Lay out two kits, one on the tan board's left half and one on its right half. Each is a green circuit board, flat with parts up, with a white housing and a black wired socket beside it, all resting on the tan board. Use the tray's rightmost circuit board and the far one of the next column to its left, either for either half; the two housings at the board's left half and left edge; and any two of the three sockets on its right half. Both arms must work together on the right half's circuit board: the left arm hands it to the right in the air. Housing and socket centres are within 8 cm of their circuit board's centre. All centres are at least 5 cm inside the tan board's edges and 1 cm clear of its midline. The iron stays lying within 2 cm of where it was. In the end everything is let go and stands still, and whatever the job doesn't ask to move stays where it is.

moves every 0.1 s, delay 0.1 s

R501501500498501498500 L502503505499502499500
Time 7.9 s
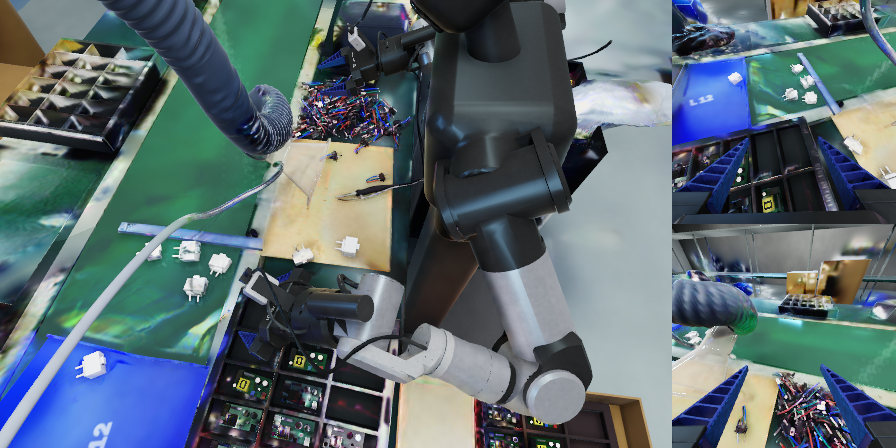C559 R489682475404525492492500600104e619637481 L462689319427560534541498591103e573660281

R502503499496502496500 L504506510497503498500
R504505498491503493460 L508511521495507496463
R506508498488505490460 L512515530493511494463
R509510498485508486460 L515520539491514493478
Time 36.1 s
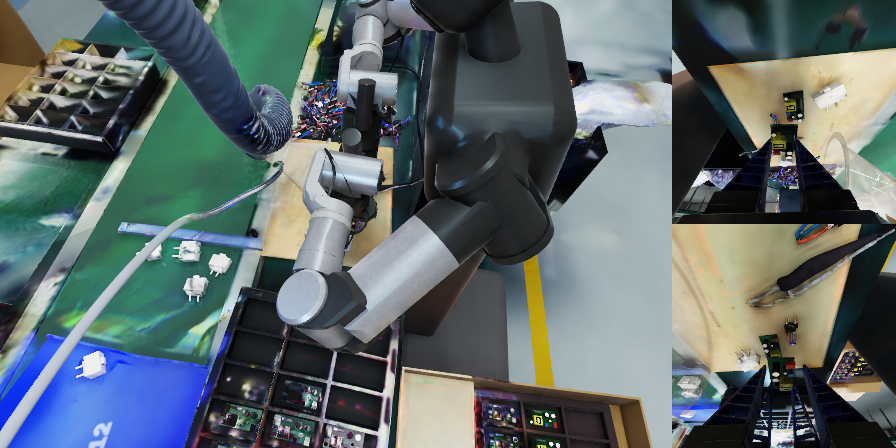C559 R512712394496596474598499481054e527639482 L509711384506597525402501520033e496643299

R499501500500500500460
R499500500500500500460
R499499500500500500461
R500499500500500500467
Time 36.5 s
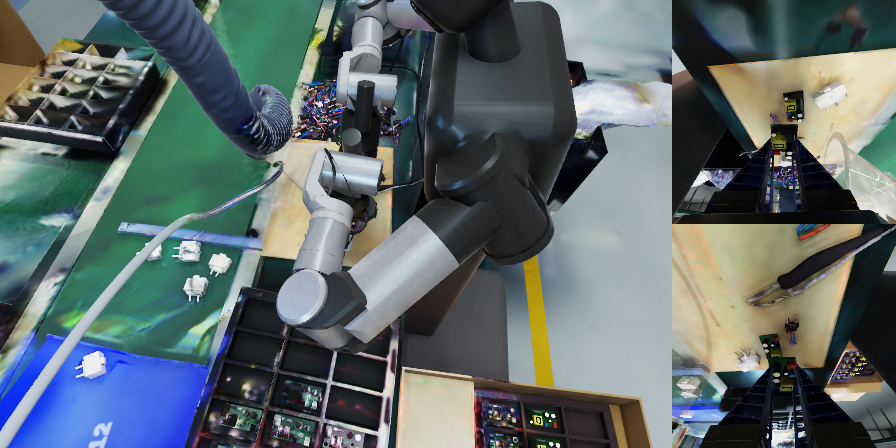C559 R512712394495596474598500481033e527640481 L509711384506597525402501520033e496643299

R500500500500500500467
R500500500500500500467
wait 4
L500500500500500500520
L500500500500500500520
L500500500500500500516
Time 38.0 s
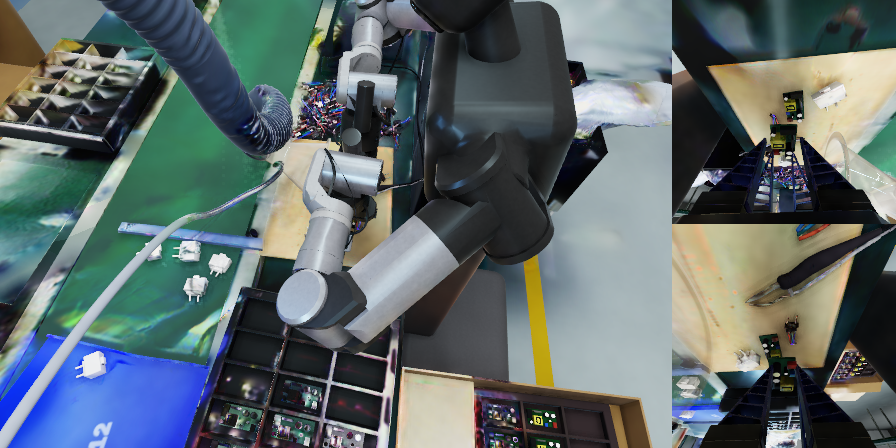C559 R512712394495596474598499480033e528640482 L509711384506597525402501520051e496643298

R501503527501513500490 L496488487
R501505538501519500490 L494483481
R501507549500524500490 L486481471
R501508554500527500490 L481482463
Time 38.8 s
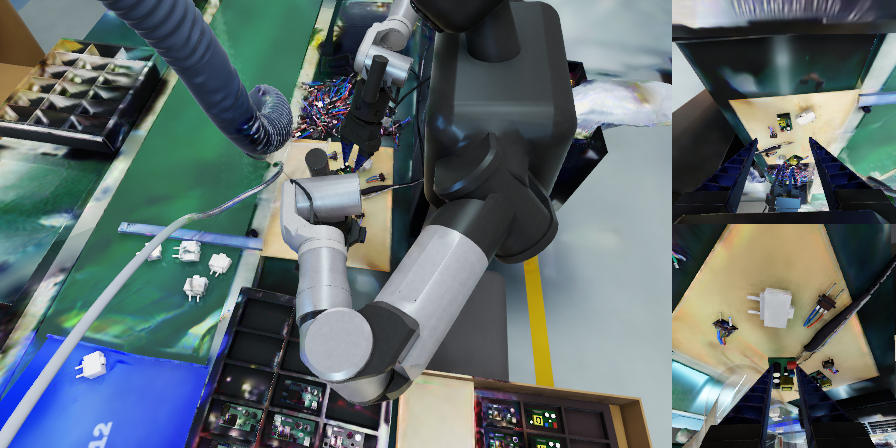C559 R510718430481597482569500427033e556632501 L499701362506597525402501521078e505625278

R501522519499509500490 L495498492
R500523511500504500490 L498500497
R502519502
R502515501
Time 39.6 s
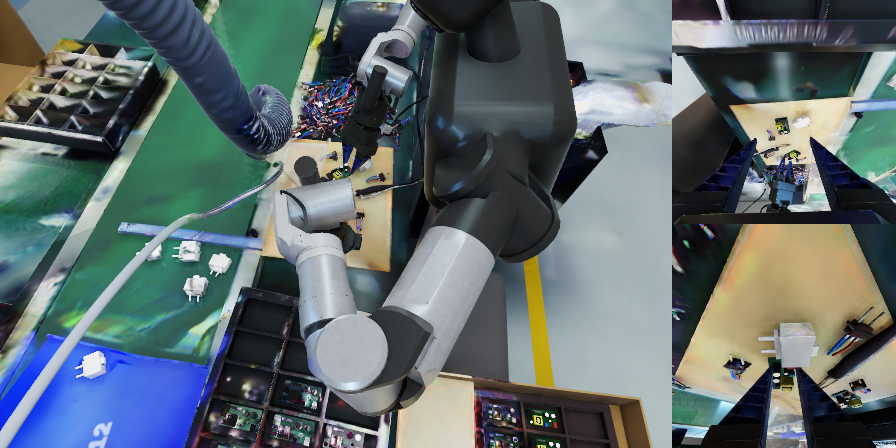C559 R510730437479596484559499419034e562635501 L497700358506597525402501520079e508623275

R501501499500499500510
hold
hold
hold
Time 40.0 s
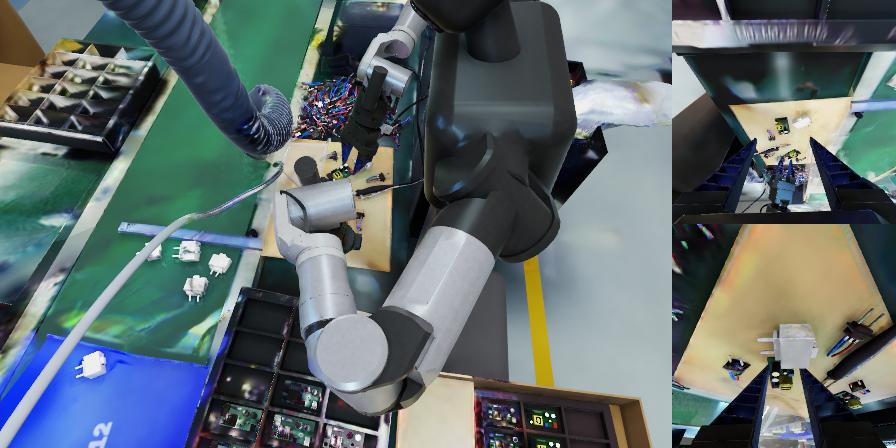C559 R510730437479596484559499420044e563634501 L497700358506597525402501520079e508623275

R500497500
R500494500
R500486500
R499480500
R501473504502500498500e500486504
R503468507503500496500e499482504
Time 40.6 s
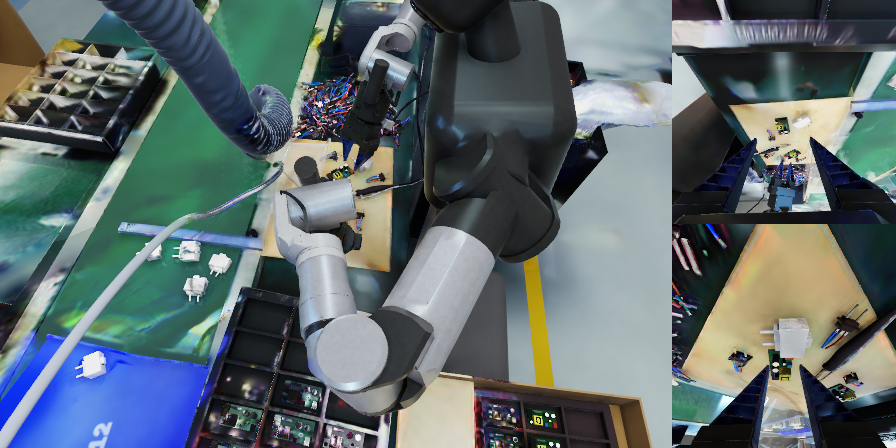C559 R511724438481597484559499419044e562631502 L497700358506597525402501520079e508623275

R502469509504500497535
R504473510504499496535
R504480508503499496521
R501486508503500498500
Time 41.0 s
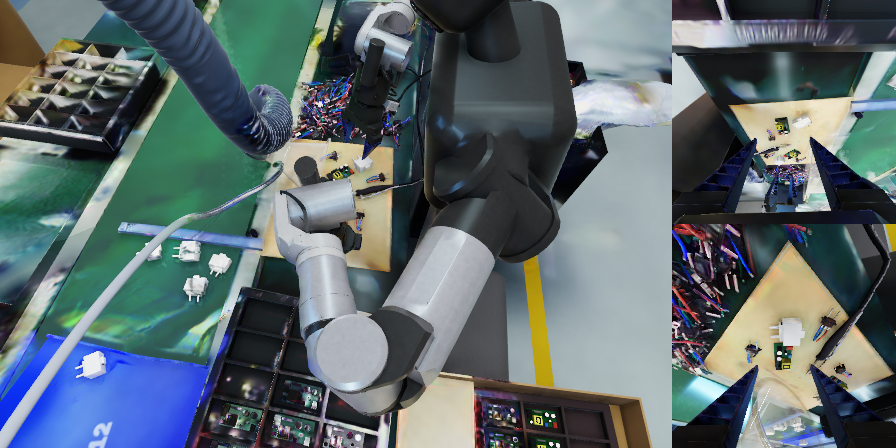C559 R514713442488599489559499419077e561624504 L497700358506597525402501520079e508623275

R501492504
R499496501
hold
hold
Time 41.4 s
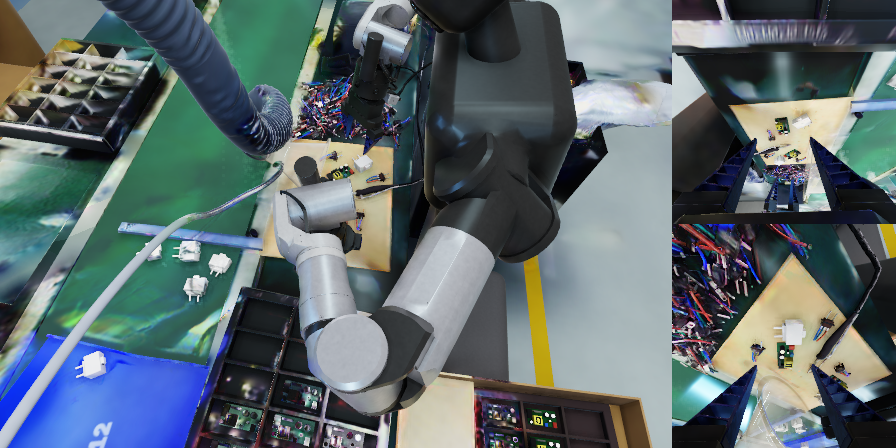C559 R514711443489599491559499419079e561621504 L497700358506597525402501520079e508623275

hold
hold
hold
hold
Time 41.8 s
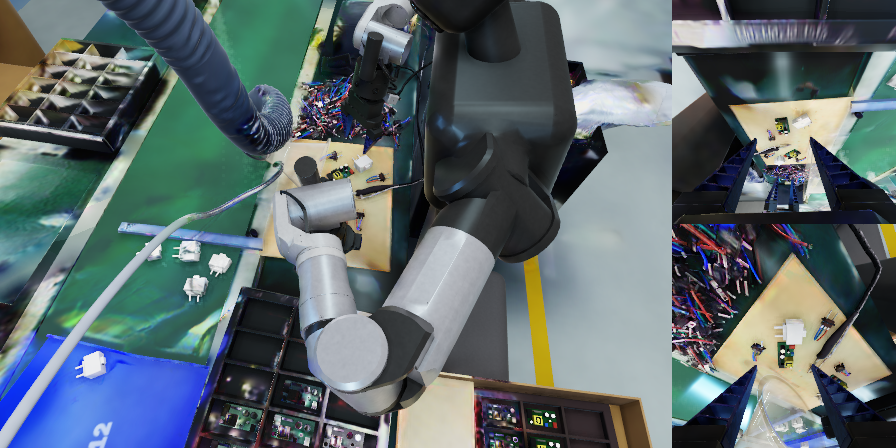C559 R514711443489599491559499419079e561621504 L497700358506597525402501520079e508623275

hold
hold
hold
hold
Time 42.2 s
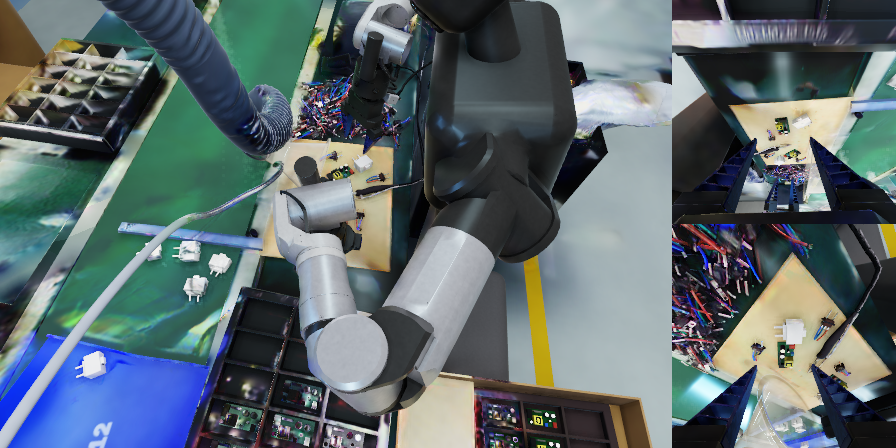C559 R514711443489599491559499419079e561621504 L497700358506597525402501520079e508623275

hold
hold
hold
hold
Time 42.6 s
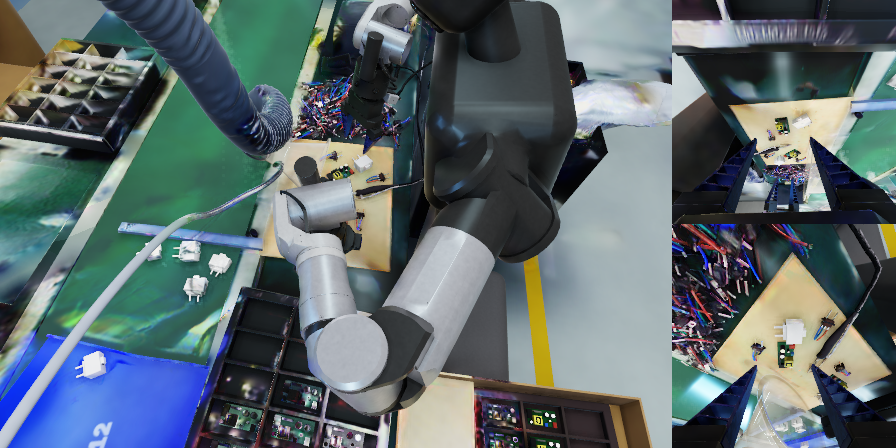C559 R514711443489599491559499419079e561621504 L497700358506597525402501520079e508623275

done
